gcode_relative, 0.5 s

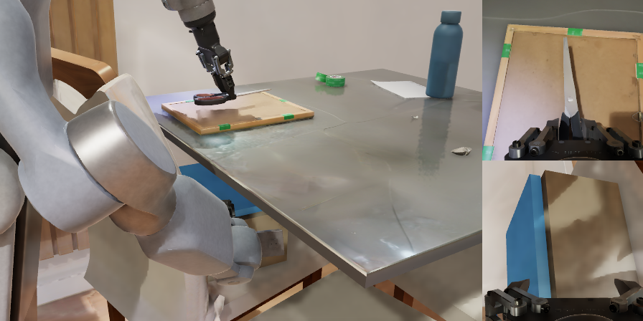R 379 180 -215, 8 91 -41, 2 -41 -91, 101. L 409 341 50, 34 15 -93, 41 -91 0, 28. Camera 263 -749 319, 15 92 -36, 99 -16 0

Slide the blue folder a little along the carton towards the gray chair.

T1 G91 G1 X1.1 Y9.0 Z-0.7 A0.0 B0.0 C0.0 S102.0
T2 G91 G1 X0.0 Y0.1 Z10.0 A0.0 B0.0 C0.0 S0.0
